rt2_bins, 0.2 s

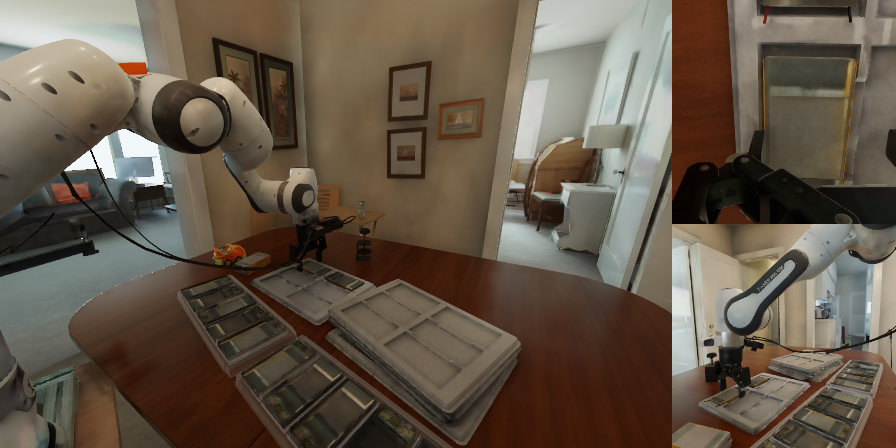R 691 223 21, 4 0 -100, -99 -11 -4, 88. Camera 181 -494 438, 64 72 -29, 74 -67 -2

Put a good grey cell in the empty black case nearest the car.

0 128 128 128 128 128 128 1
